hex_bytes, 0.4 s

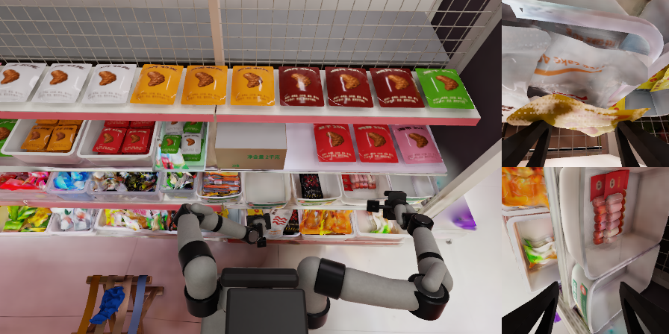R 542 1072 525, 1 79 62, 2 -62 79, 59. L 36 1327 559, -11 80 59, -99 -3 -15, 59. Camera 1486, 0 84 54, 100 -1 0

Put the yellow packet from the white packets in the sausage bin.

80080080080080080054198F7F84B586392A8E369D
